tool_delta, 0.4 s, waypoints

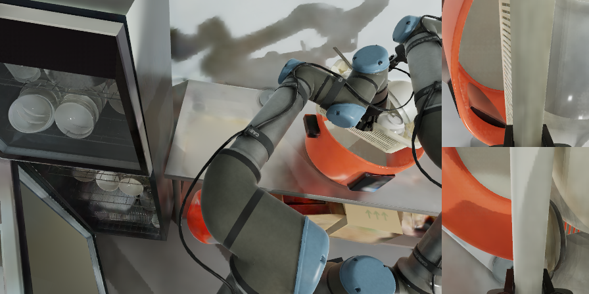R 655 589 791, -37 92 10, -61 -16 -78, 21. L 561 586 535, 55 83 10, 55 -46 70, 22. Camera 932, 9 82 57, 99 -11 0

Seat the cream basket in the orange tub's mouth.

R520483489501500503479 L489512512501498503478
